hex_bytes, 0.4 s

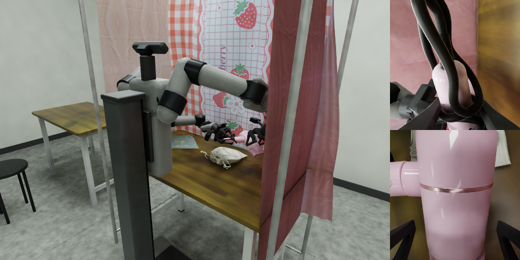R 311 498 1147, -44 83 33, 82 22 53, 90. L 191 471 1128, 64 30 -71, -18 95 24, 31. Camera 651, 0 34 94, 100 0 0

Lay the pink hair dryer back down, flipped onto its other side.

8027FE85A800800800000800800800800800800FFF
